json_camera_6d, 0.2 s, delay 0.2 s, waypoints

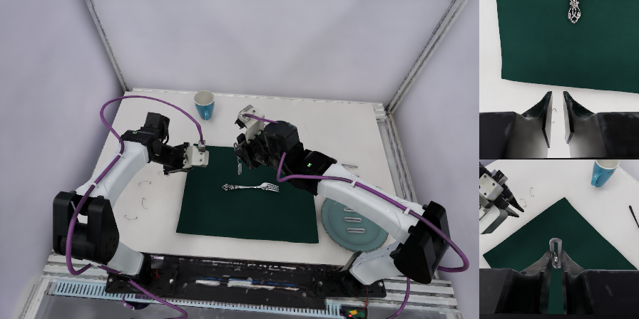R -1 -27 809, -67 -32 68, 69 -60 40, 12. L -167 24 923, 56 26 78, -2 95 -30, 15. Camera 930, 1 -55 -84
{"right": {"position": [-0.001, -0.027, 0.809], "rotation": [-0.280, -0.732, -0.621, 0.692, -0.602, 0.398], "gripper": 0.012}, "left": {"position": [-0.167, 0.024, 0.923], "rotation": [0.826, -0.150, -0.543, -0.023, 0.954, -0.299], "gripper": 0.015}}

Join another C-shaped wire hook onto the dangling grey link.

{"right": {"position": [-0.001, -0.027, 0.809], "rotation": [-0.284, -0.731, -0.620, 0.686, -0.607, 0.401], "gripper": 0.005}, "left": {"position": [-0.217, 0.029, 0.967], "rotation": [0.903, 0.158, -0.399, -0.321, 0.865, -0.386], "gripper": 0.020}}
